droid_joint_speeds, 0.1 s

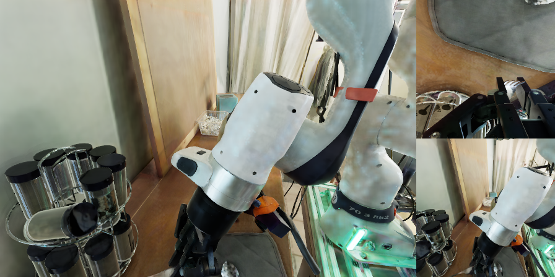R joints 46 -4 -13 -156 -50 179 45, 373 325 65, 39 25 -88, -62 79 -5, 19. Camera 247 516 416, 29 -85 -43, -95 -32 -2

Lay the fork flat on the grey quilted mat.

[2.11, -0.35, -2.18, -0.40, 1.77, 0.19, -2.45, 1.00]
